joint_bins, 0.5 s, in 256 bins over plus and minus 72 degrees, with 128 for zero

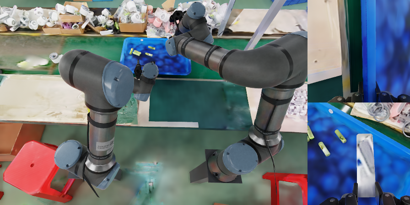R joints -61 -115 -94 -37 91 -4, 698 -113 181, 36 22 -91, 53 -85 1, 28. L joints -114 -122 -118 3 103 -109, 562 20 43, 58 -2 -81, 81 -3 58, 17. Camera -137 -15 947, 47 2 -88, 3 -100 -1

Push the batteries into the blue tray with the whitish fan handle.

128 128 128 128 129 127 0 128 124 128 133 128 128 0
